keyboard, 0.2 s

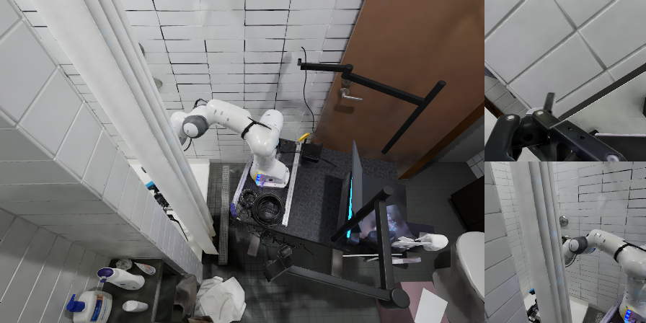R -442 1172 446, 13 1 -99, -77 64 -9, 85. Camera 1120, 0 82 57, 100 0 0

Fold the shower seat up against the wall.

> s5
